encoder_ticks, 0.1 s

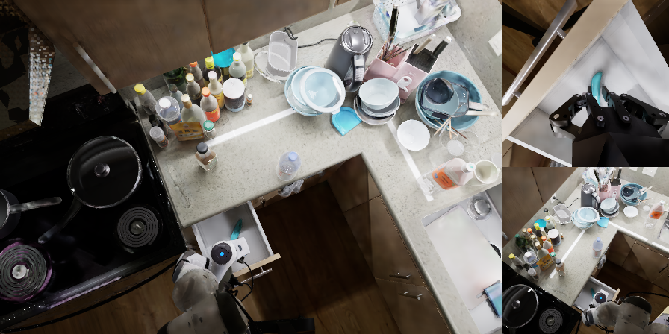R joints 25 56 -5 -121 53 176 -3, 457 86 -111, -1 -2 -100, 44 90 -2, 30. Camera 444 6 1464, 23 -2 -97, -7 -100 1
2336,2688,1989,670,2651,4046,2011,30

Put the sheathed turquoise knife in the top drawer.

2310,2690,2006,675,2655,4052,1990,42
